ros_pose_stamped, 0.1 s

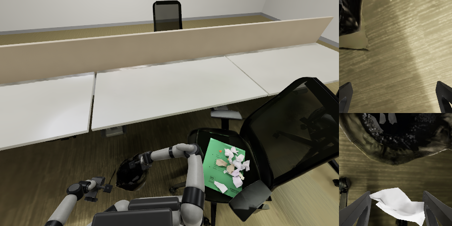R 360 114 409, 16 19 -97, 92 34 22, 56. L 174 379 460, 0 -1 -100, -98 17 0, 89. Camera -117 -48 1466, 68 -4 -73, -6 -100 0
right_pose: {position: {x: 0.3600, y: 0.1143, z: 0.4094}, orientation: {x: 0.563, y: 0.817, z: 0.125, w: 0.013}}
right_gripper: {position: 0.0556}
left_pose: {position: {x: 0.1741, y: 0.3793, z: 0.4601}, orientation: {x: 0.643, y: -0.766, z: 0.002, w: 0.004}}
left_gripper: {position: 0.0889}

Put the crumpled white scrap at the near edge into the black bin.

right_pose: {position: {x: 0.3652, y: 0.1457, z: 0.3886}, orientation: {x: 0.514, y: 0.847, z: 0.133, w: 0.017}}
right_gripper: {position: 0.0150}
left_pose: {position: {x: 0.1742, y: 0.3792, z: 0.4601}, orientation: {x: 0.643, y: -0.766, z: 0.003, w: 0.004}}
